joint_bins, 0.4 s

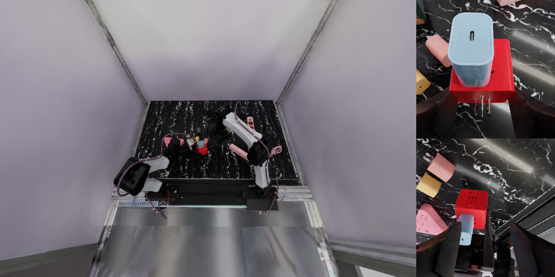R joints 40 117 116 -89 0 100, 275 -20 175, 1 2 -100, -86 -50 -2, 62. L joints -26 78 20 32 36 11, 253 81 83, 41 -84 -35, -89 -46 8, 60. Camera -168 -2 964, 50 2 -86, 1 -100 -2

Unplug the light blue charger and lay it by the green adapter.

133 136 135 130 127 134 183 117 174 110 194 115 125 55
